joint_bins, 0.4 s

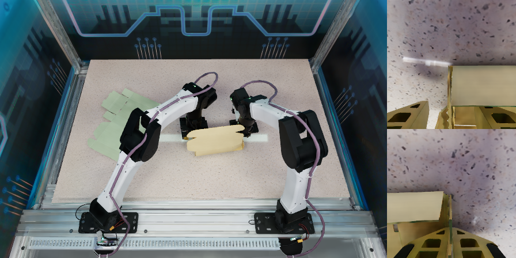R joints 20 111 73 -46 2 12, 345 -181 14, 9 1 -100, 15 -99 0, 0. L joints -40 138 119 -78 4 -47, 327 12 32, -13 2 -99, 13 -99 -3, 41. Camera -167 7 946, 50 0 -86, 0 -100 0

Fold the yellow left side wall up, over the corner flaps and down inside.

128 128 128 128 129 127 0 129 132 137 125 128 129 114
